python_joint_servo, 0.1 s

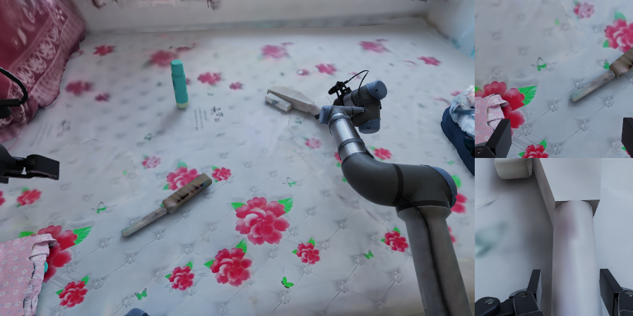R joints -101 -166 -25 -49 119 -40, 982 -500 28, 52 38 -77, 59 -81 0, 50. L joints -44 -53 -110 -85 71 41, 368 368 413, 47 1 -88, 1 -100 0, 87. Camera -6 9 841, 67 -8 -74, -10 -99 2
right.servo_j([-1.755, -2.904, -0.438, -0.849, 2.070, -0.696])
right.gripper.move(0.050)
left.servo_j([-0.776, -0.924, -1.927, -1.492, 1.236, 0.707])
left.gripper.move(0.087)

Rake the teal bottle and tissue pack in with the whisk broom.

right.servo_j([-1.750, -2.897, -0.440, -0.889, 2.107, -0.770])
right.gripper.move(0.009)
